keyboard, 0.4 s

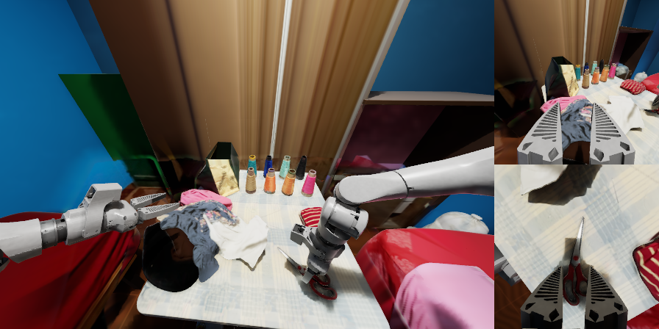R 229 626 212, 0 100 0, 61 0 79, 61. L -293 399 353, 49 46 74, 83 0 -55, 76. Base. Camera 658, 0 56 83, 100 0 0

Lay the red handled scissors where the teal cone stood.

R> a3 f13 x5
